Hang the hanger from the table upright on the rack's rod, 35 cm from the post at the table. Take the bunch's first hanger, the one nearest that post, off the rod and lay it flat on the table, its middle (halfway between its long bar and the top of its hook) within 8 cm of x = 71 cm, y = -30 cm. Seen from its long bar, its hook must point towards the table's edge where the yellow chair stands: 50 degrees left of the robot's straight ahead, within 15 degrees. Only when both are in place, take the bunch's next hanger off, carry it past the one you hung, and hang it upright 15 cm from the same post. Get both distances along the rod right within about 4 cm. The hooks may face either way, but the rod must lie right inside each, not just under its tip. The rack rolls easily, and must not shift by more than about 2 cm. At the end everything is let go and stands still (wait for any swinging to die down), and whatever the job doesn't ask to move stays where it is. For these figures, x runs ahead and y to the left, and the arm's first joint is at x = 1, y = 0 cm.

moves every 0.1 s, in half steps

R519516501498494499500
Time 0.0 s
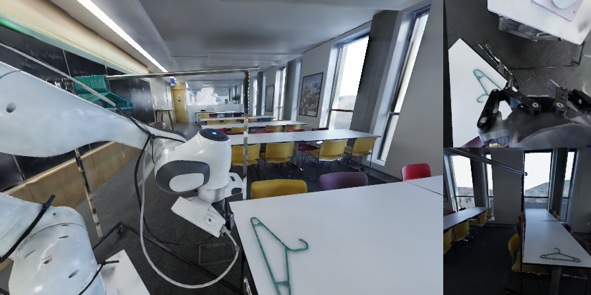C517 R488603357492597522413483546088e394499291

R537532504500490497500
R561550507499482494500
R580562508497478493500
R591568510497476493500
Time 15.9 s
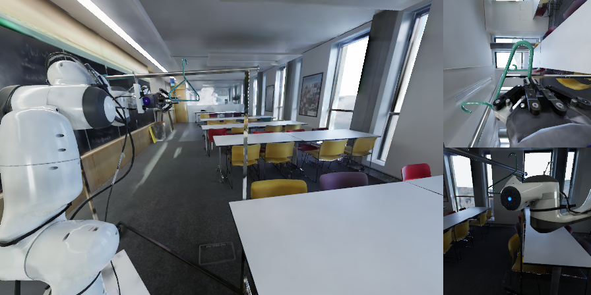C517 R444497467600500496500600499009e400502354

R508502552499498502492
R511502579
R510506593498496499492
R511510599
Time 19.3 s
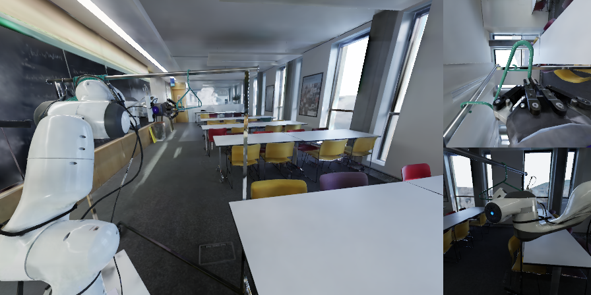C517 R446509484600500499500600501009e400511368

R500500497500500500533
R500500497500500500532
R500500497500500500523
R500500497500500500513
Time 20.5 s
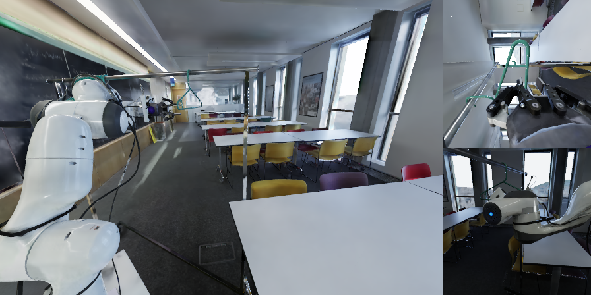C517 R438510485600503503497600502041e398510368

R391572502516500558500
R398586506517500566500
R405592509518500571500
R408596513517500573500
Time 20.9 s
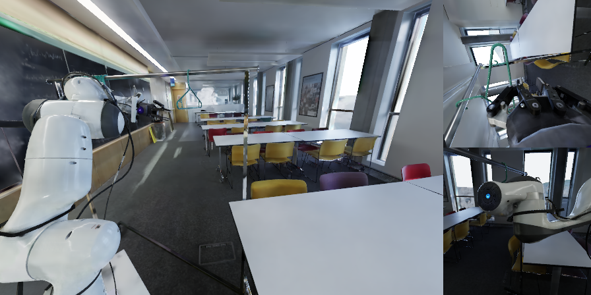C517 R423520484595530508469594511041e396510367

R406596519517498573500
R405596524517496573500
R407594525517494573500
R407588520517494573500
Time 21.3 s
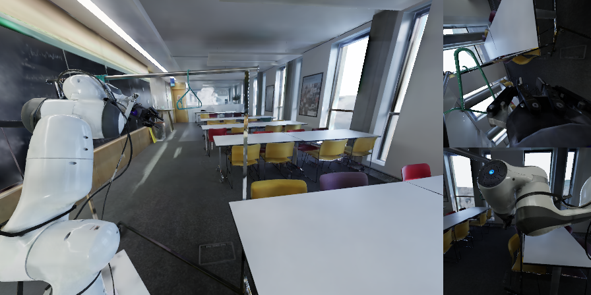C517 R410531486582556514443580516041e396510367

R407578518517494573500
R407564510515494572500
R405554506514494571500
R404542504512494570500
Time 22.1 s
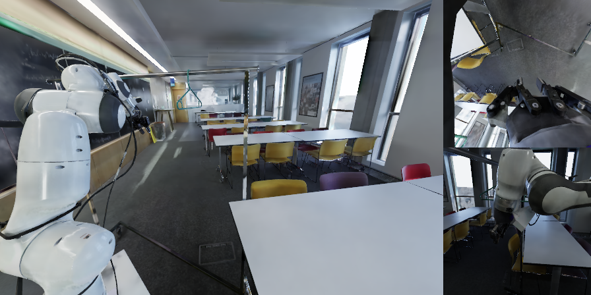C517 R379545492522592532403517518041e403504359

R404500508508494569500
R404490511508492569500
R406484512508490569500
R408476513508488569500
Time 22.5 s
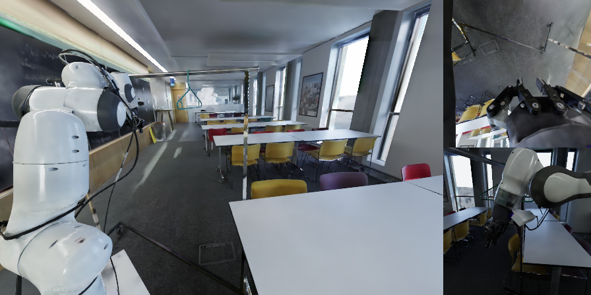C517 R367545494493593536403486518041e405503356

R406470515506488568500
R408464516507486566500
R404458518509486567500
R405450521508486569500
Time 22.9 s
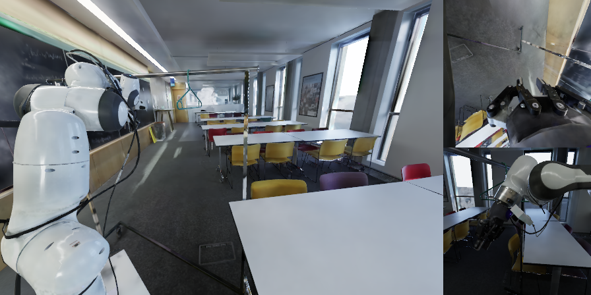C517 R353541496462584538412454513041e407502356

R405446524508486569500
R404442528508486572500
R404438532508484572500
R404432535508484572500
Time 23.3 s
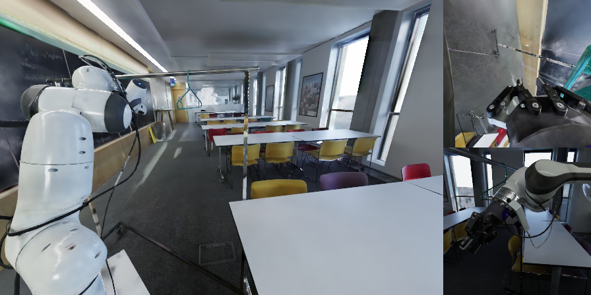C517 R337533498433564538434425508041e409504358

R406426536510484573500
R406414539510486576500
R408404543509486577500
R412398545509486577500
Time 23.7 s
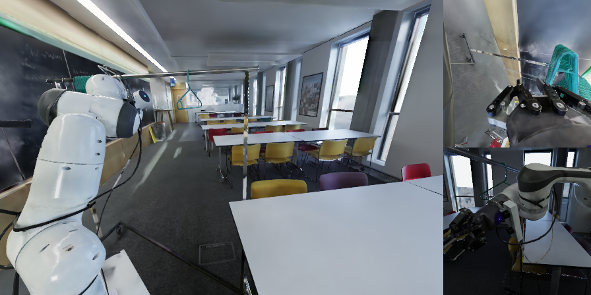C517 R322526500414538535461408504041e411508364

R415394548510486580500
R429400548510488573500
R444410548508490565500
R469432544508494547500
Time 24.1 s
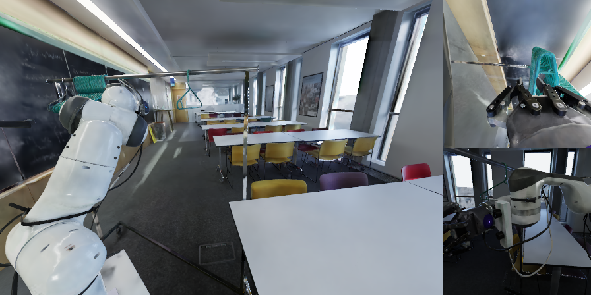C517 R310517502405513530487401502041e413514372

R488446538509498533500
R501458533508500523500
R508460527507502517500
R509462526507502515500
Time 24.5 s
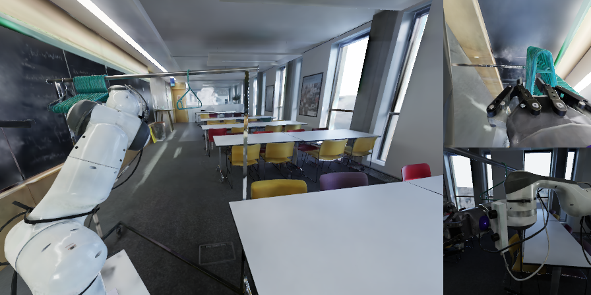C517 R309515504404507529494400501041e413518376

R508466523505502513500
R507472522505500511500
R506482516504500508500
R503490510
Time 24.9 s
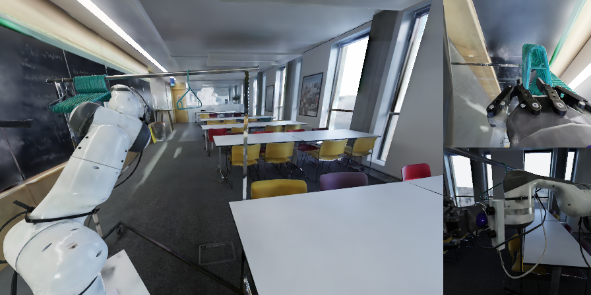C517 R310511507405501530499400499041e413519377

R500496503
hold
R499498494
R500500493
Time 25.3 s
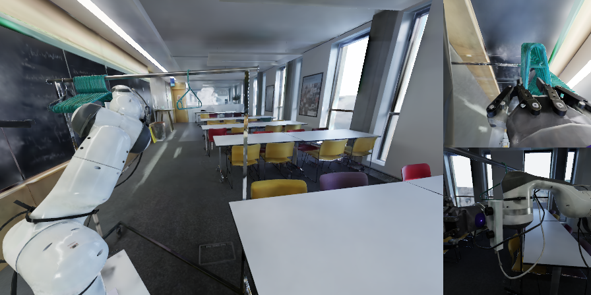C517 R310510508405499530500400498041e412520378

R500502493
R500502493
R500502493
R502502494
R502502494
R502502494
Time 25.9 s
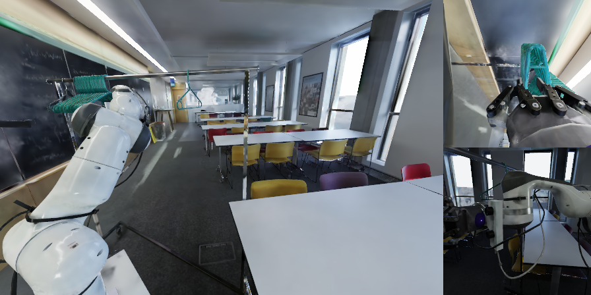C517 R309510507404499529500400498041e412520378

R502502497
R502502497
R504504498
R504504498
R504506498
R504506498
R501506498
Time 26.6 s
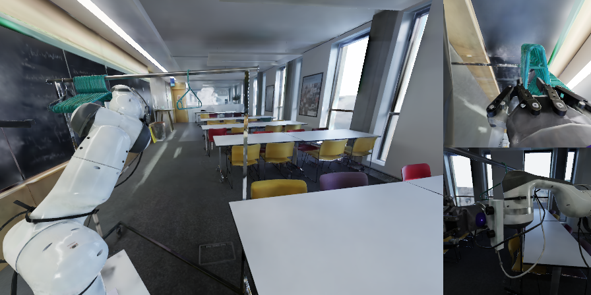C517 R310510507404500529500400498041e413520378

R501504498
hold
hold
hold
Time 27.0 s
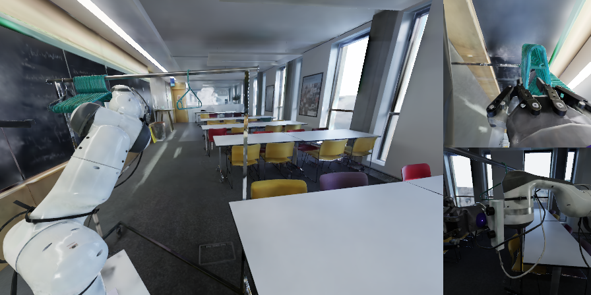C517 R310511507404500529499400498041e413520378

hold
R494500501
R487500501
R478500504
R468498504
R463498508
R462498512
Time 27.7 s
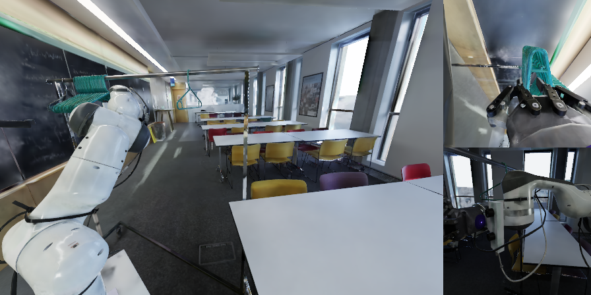C517 R306512505404501528499400498041e412520378

R471494516
R477492523499506502500
R479492527499506502500
R480494528499506502500
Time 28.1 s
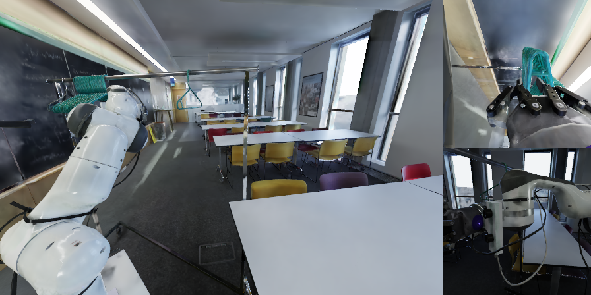C517 R304511505404501527498400498041e410520378

R479496527500506503500
R480498528500506503500
R482500529500506503500
R485500528500506503500
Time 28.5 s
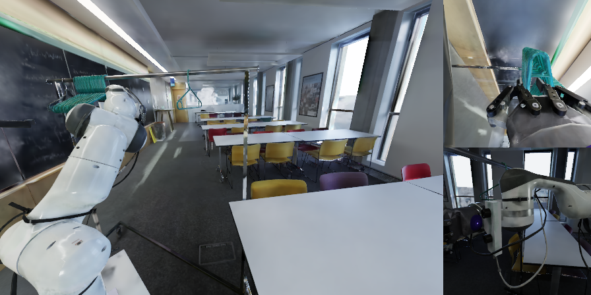C517 R302511505404501527498400498041e409520379

R486500530499506502500
R488500528499506502500
R489502529499506502500
R490502527500506503500
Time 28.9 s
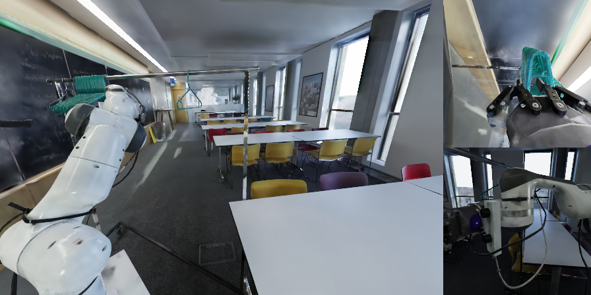C517 R302511505404501528498400498041e408520379

R490502527
R491500523
R493498517
R498496510
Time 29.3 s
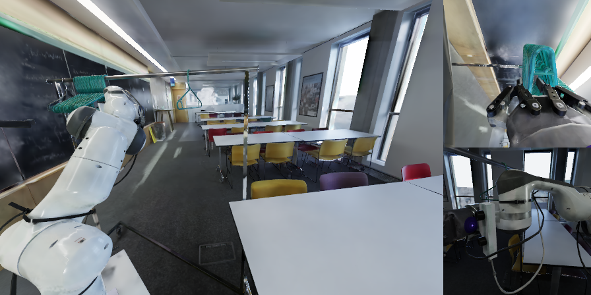C517 R300512508405501530498400498041e406522381

R501494506
R503494500
R502494497
R500496493
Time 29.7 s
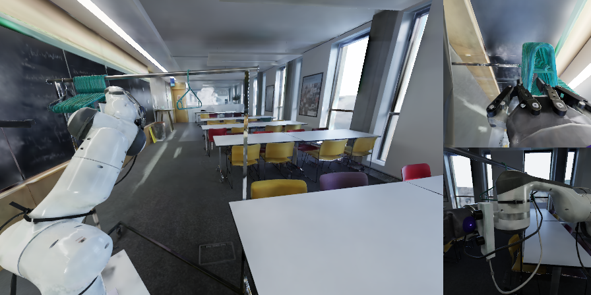C517 R301511509405500530500400498041e406524382

R499500494
R501502496
R502504497
R502504497
R502504497
R502504497
R502504497
R502504497
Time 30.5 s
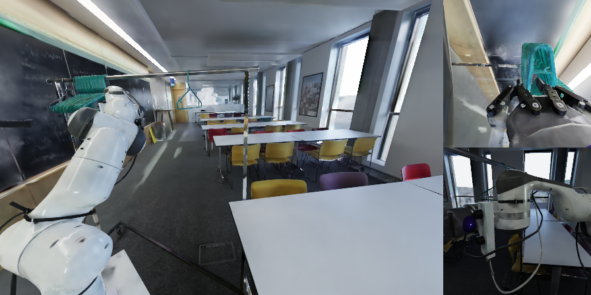C517 R300511509405499530500400498041e406524381

R501504496
R501502496
hold
hold
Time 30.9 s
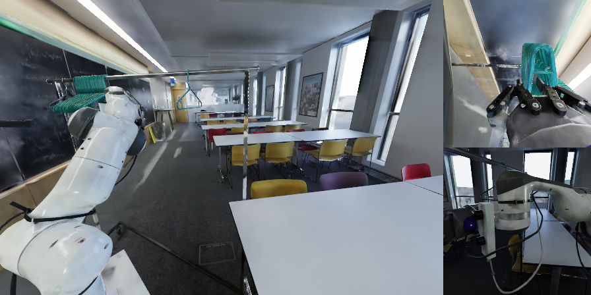C517 R301511509405500530500400498041e406523381

hold
R501498498501500498460
R501498498501500498460
R501498498501500498462
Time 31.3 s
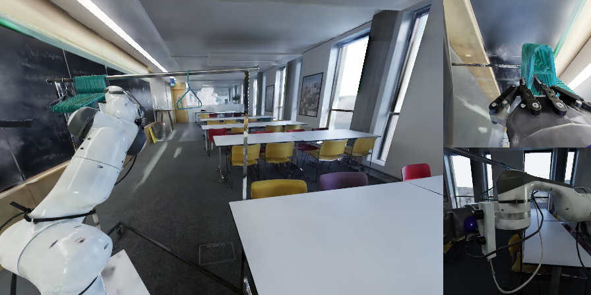C517 R301511509405500530500400498023e406523381

R500500500498500499472
R500502500498500499482
R500502500498500499491
R506500499498500499492
R513496499498500499492
R527488497
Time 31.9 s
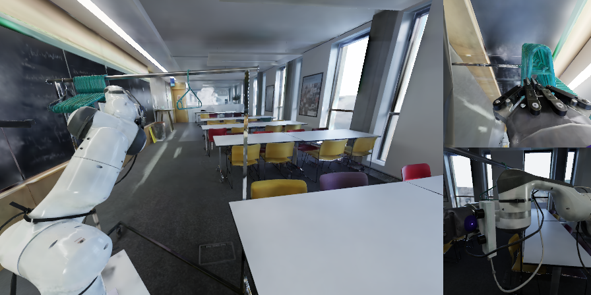C517 R301510509405500530499400498009e407523381

R539480493
R558466487
R565458480498496503492
R552460478497496505492
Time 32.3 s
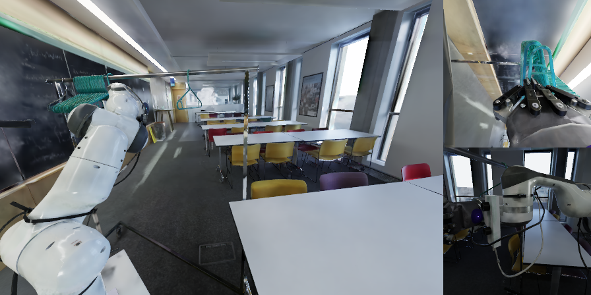C517 R310507509405502532497400498009e410520378

R556456473495496507492
R557452471496496509492
R554450469496496509492
R551452472496496509492
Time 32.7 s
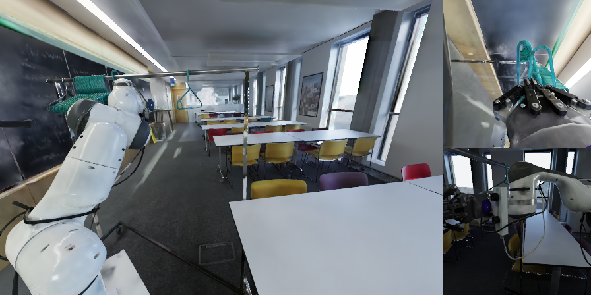C517 R319503507405502532498400500009e414516374

R532462476497496508492
R514472480500494507492
R500478483500494507492
R493480485499494509492
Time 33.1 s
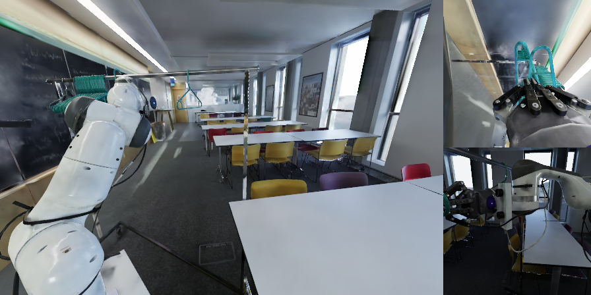C517 R322501506405502532498400501008e416514372

R495478489499494509492
R498476489500496510492
R499478492501496508492
R501482496501498506492
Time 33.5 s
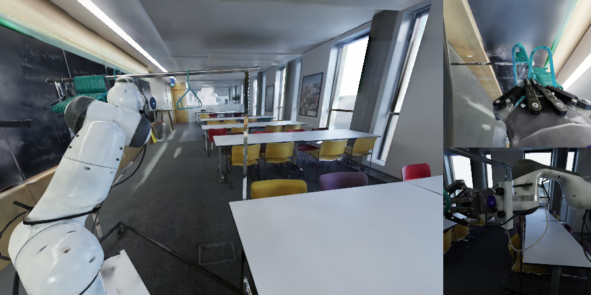C517 R321500505405500531501400502008e416514372

R501490498
R502494501
R502496501
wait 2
R497498476
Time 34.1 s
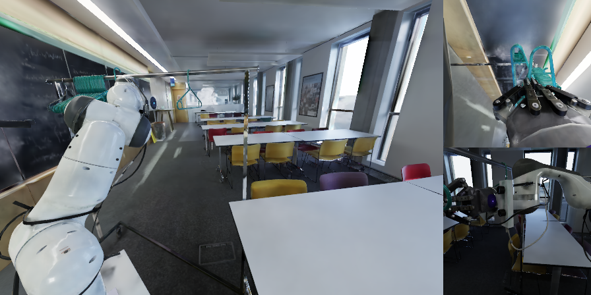C517 R321498504405499530502400502009e416513371

R494498449
R489502404
R487510369500502493492
R499532348496504488492
